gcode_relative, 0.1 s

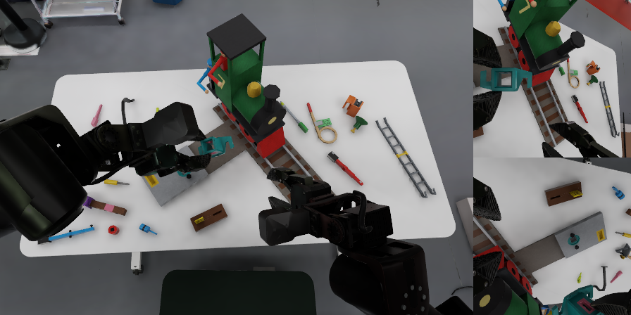R 362 -80 201, 46 42 -78, 84 8 54, 42. L 422 62 286, 36 -51 -78, -93 -28 -25, 30. Camera 161 -12 856, 39 1 -92, 0 -100 -1

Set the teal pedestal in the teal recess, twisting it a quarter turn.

T1 G91 G1 X0.0 Y0.0 Z0.0 A0.0 B0.0 C0.0 S43.4
T2 G91 G1 X4.7 Y11.6 Z-3.2 A1.7 B2.5 C2.6 S0.0
